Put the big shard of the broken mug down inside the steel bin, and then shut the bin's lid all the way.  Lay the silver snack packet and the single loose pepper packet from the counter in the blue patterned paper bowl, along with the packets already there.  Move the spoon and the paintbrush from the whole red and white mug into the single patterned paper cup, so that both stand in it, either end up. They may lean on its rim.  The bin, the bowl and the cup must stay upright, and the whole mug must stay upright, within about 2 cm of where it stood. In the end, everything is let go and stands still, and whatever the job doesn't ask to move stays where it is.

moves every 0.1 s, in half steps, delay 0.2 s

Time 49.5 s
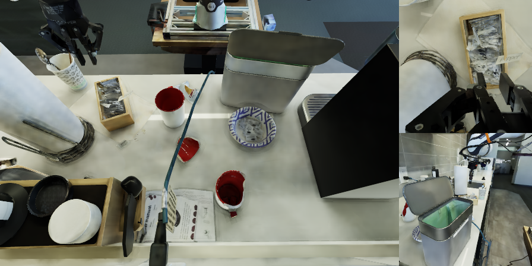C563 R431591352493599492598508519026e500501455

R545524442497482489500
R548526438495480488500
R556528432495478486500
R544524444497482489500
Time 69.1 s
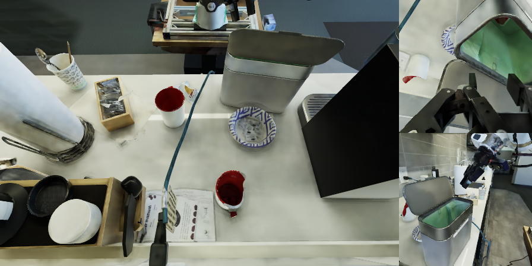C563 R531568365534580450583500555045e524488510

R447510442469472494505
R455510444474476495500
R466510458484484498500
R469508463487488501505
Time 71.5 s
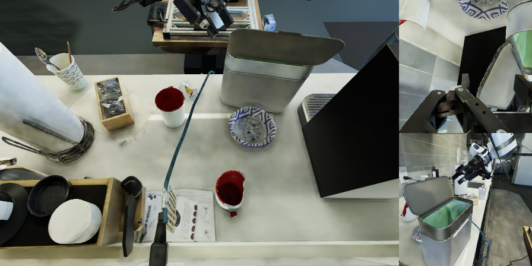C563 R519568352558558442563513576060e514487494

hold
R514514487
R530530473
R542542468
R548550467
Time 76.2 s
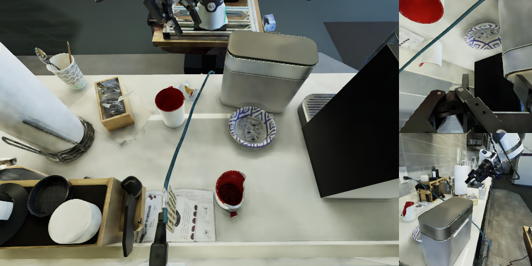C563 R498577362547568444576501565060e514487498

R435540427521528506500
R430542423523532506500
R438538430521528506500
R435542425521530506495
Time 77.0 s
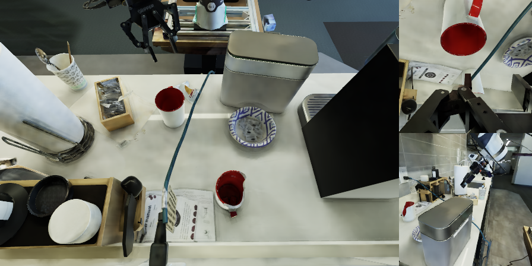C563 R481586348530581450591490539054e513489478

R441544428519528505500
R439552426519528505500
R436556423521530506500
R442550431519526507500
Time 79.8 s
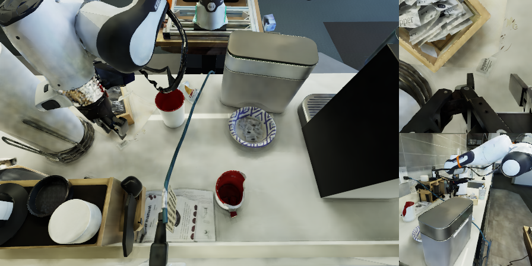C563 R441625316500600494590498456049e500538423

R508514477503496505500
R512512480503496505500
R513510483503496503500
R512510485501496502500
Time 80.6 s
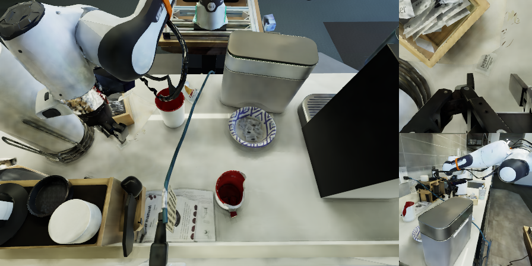C563 R441627313498600495590500456049e499544421

R502496499
R502496501
hold
hold
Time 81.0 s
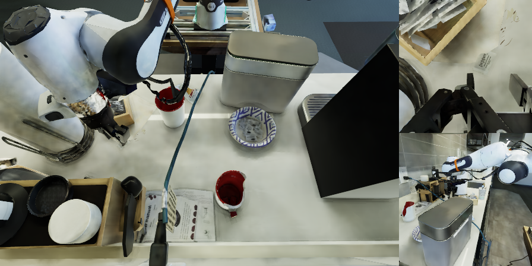C563 R441628313497600496590501457049e499545421

hold
hold
hold
hold
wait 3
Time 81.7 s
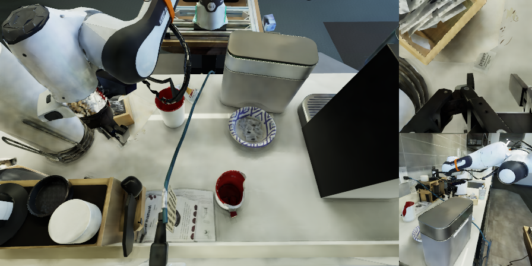C563 R441627313498600495590500456049e499545421

hold
R495518503
R494534500
R492536498
R491542494499500502500
R492540490
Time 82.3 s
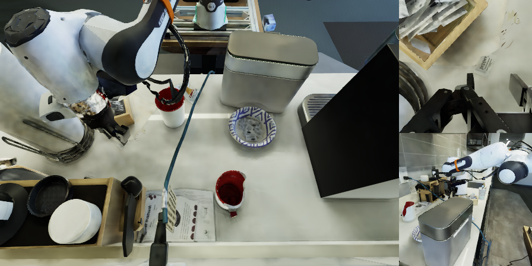C563 R441630314498600497590500456049e499546421

R492538483
R491532481495500503500
R491528479493500502500
R492520477493500502500
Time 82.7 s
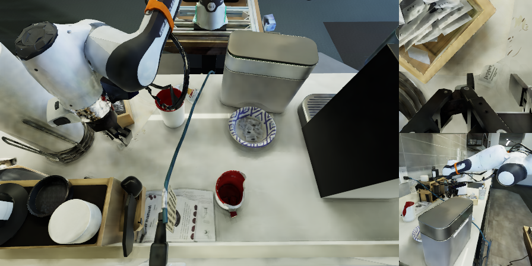C563 R441635315498600499590501456049e499548420

R492518477493500502500
R494520478493500502500
R494522476493500502500
R494520476493500502500
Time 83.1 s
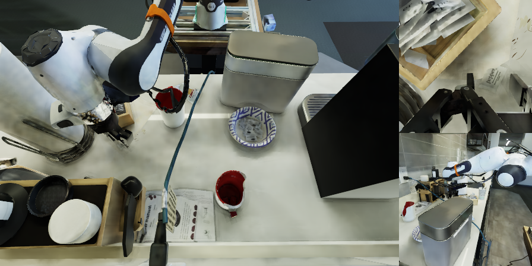C563 R440637315498600499590501455049e499549420

R494514476493500502500
R494510476493500502500
R494506476493500502500
R494506478493500502500
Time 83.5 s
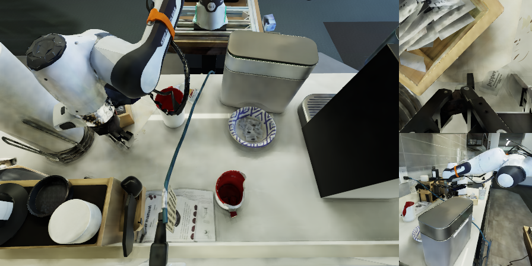C563 R440639315498600499589501455049e498550420

R493506481
R495506488
R496504493
hold
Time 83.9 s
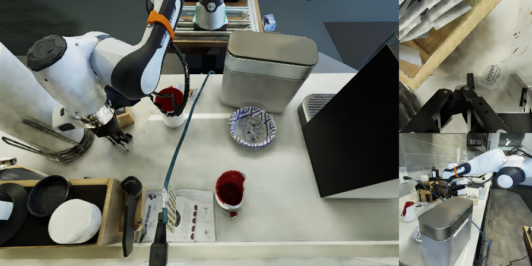C563 R440640313498600496589500455049e498551420

hold
hold
R501502504
R501502504
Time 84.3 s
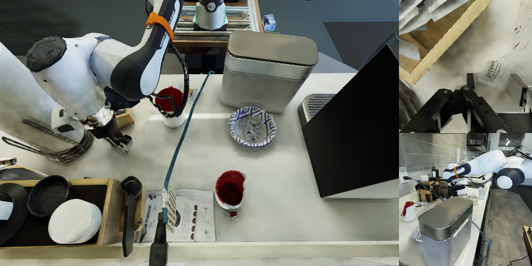C563 R439640312497600495589500455049e497553420

R501502504
R501502504
R501502504
R501502504
R501502504
R501500504502500501487
R501500504502500501487
R500500506502500501475
R498498508502500501485
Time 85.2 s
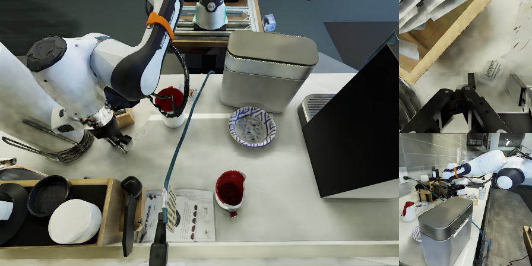C563 R440639311497600495589500455037e497553420

R497498510502500501475
R497500510502500499484
R497500510502500499486
R497500512502500499486
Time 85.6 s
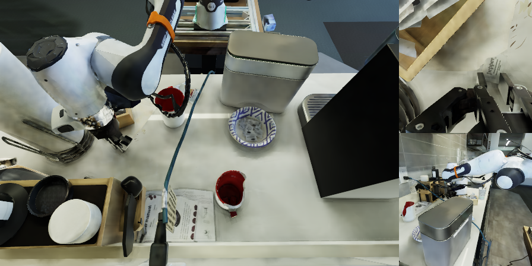C563 R440639311497600495590500455024e497552420

R497500510502500499486
R497500510
R497500510
R497500510
R497500510
R497500510
R500500508
R500500506
R503500505
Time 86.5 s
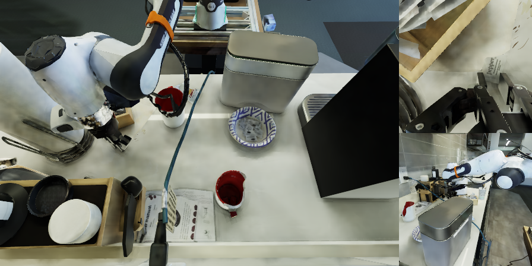C563 R439639312497600495589500455024e497552420

R503500505
R503500505
R503500505
R503500503
hold
R510464503
R516428502
R531390502
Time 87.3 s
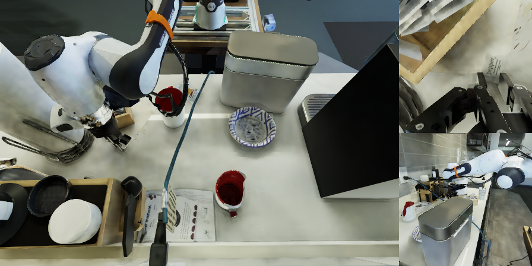C563 R439639313498600496589500455024e497551420

R544358497
R538382496
R528420497
R513460499
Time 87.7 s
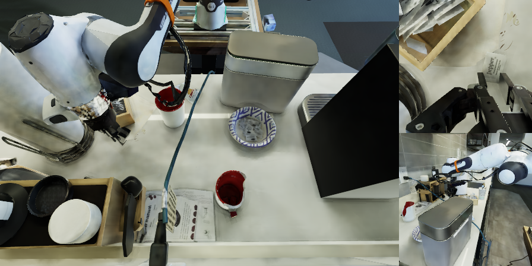C563 R444625313499600497590500457024e499545421

R501484498497504503490
R497490495497504503490
R497486489497504505490
R498482485495504505490
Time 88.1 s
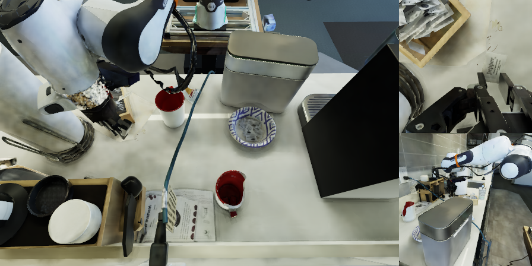C563 R445623315500600498590499457024e501540422

R500484485495502505490
R499490489
R497496495
hold
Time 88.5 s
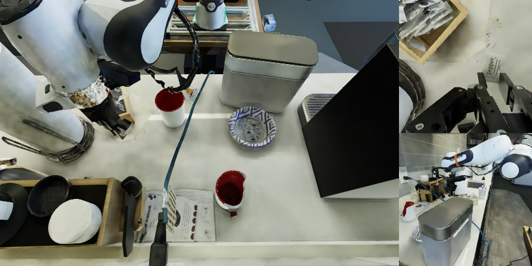C563 R446620313498600496590500456024e502539422

R498504499
hold
hold
hold
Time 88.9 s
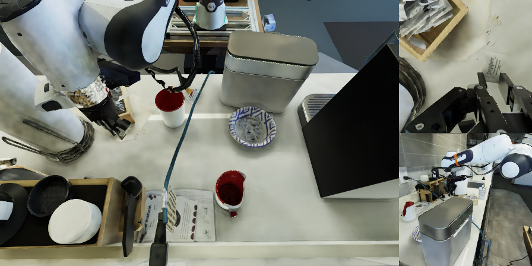C563 R445620313497600496590500455024e502538423

hold
R535476518501512496490
R569450535502526494490
R599426554502534492490
R619410567505540491490
R614418570505538491490
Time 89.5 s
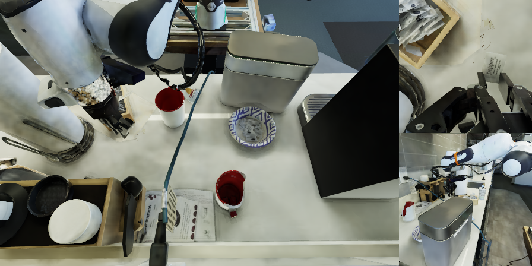C563 R451616315498600496585500447024e506533425

R604434569505534491490
R592448566506532491490
R561470552505522495490
R561476541505522495490
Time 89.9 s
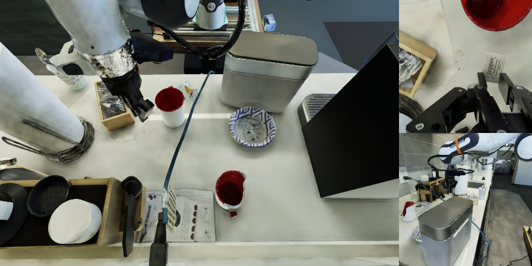C563 R468604321501600498574498433024e515519431

R567478535505524495490
R580476532507528498490
R564478525507520498490
R568480523507520498490
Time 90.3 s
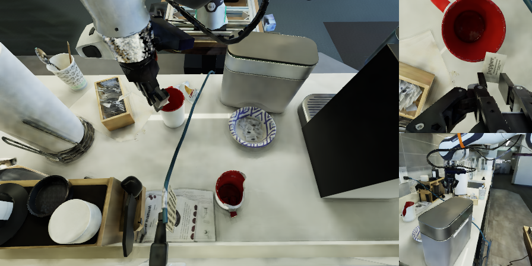C563 R478601326502600500565498424024e520513436

R573484520509524498490
R584484520511526499490
R566486518511520499490
R567490514511520499490
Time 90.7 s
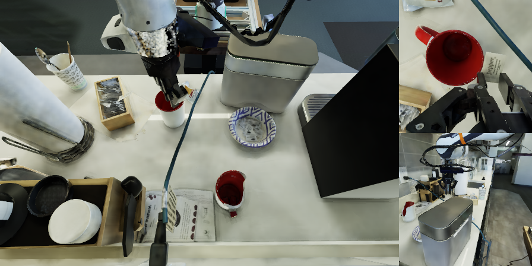C563 R489600327503600502556500417024e524510438

R570494510511522499490
R580496509512526501490
R562494506510520501490
R566500501510520503490
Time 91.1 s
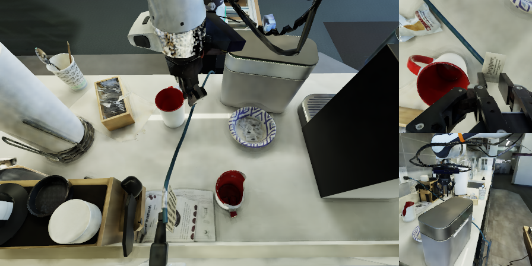C563 R501600328504600505547503412024e528510439

R569504498510522503490
R580510497512526503490
R562510494510518503490
R563520488510520503490
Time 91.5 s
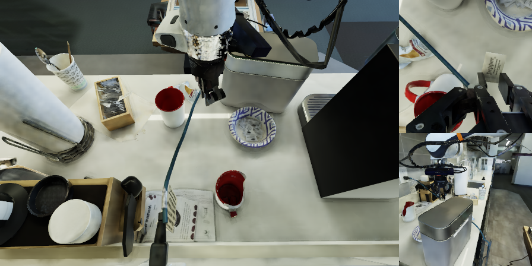C563 R512601328504600508536506407024e531510439

R564528484509522505490
R574536480511526505490
R559528481509520505490
R560536479507520504490
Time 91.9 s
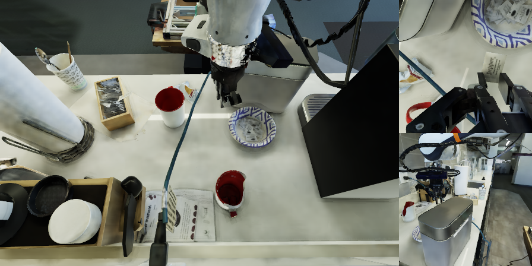C563 R522604328503599510526509404024e535512438

R560544477505522503490
R569554475505526503490
R556544476504520501490
R555552471502520501490
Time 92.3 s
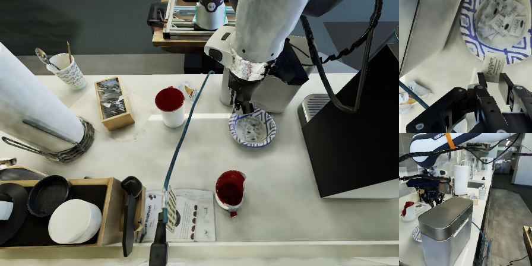C563 R531610327500599513515513402024e539516436

R556560469500522500490
R558566468498522501490
R550554470498518499490
R540554475498512499490
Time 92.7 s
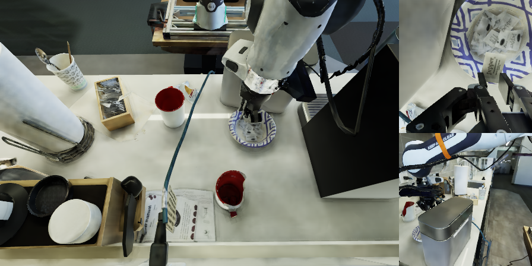C563 R538618326499599514505514401024e542520434

R527548478499508498490
R520546480499504496490
R517542482499504496490
R517536484500504494490
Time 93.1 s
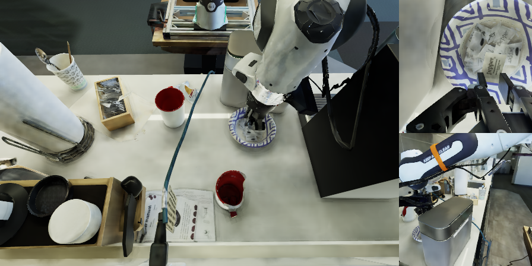C563 R541626326497599514500514401024e545524432

R519530484500504494490
R519526484500502494490
R516524486500502494490
R516526486498502493490
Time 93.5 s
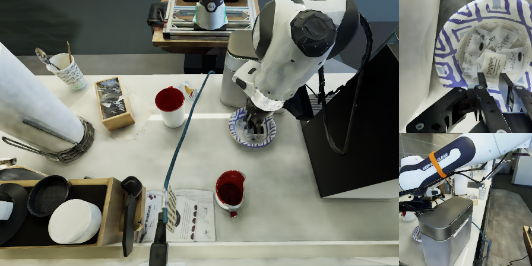C563 R542630326497599514500514401024e546526431

R516526486498504493490
R514522487500504494490
R513516489500504494490
R513510489500502494490
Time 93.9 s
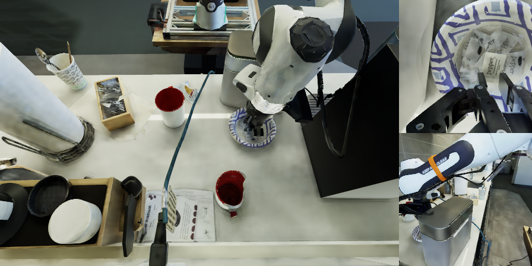C563 R543633325497599514500514401024e546527430

R514508487500502494490
R514506487500502494490
R514506487500502494490
R509506488500502494490
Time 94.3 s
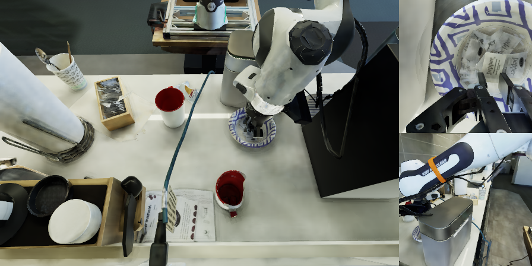C563 R543633325497599514499514401024e546527430

R505504489
R500504492
R500502494
hold
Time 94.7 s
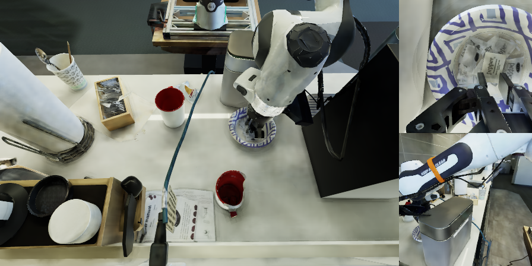C563 R544634324500599513498513401024e546528429

hold
R501498504
R500496506
R500496506
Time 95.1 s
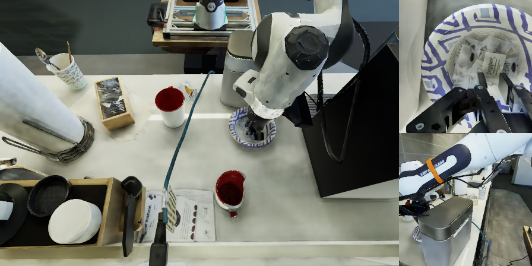C563 R544635323500599513498513401024e545529429

R500496506
R498498506
R499498504
R499498504
R499496502500500500516
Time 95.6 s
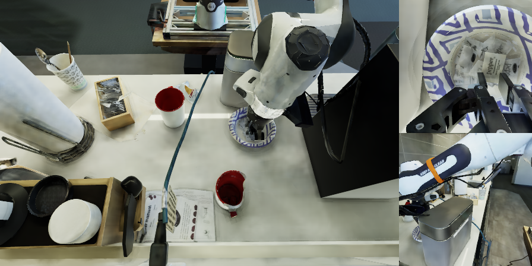C563 R544635324500599514499514401024e545529429

R499496502500500500516
R499496502500500500516
R499496502500500500508
R499496502
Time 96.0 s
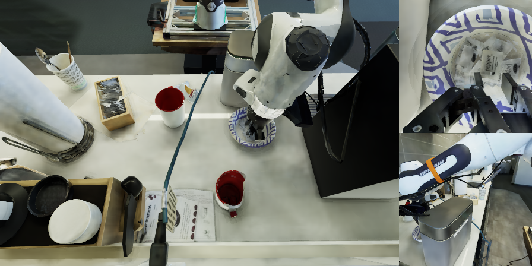C563 R544635324500599514499514401040e545529429

R499496502
hold
hold
hold
hold
